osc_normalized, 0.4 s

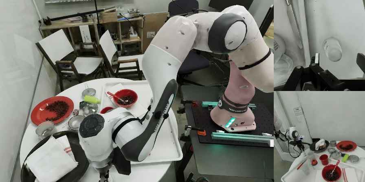R 584 338 102, 1 0 -100, -10 100 0, 67. Camera 444 570 778, 6 -74 -67, -100 -8 0

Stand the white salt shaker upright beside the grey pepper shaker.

[-0.001, -0.001, -0.004, 0.000, 0.000, 0.000, -0.59]
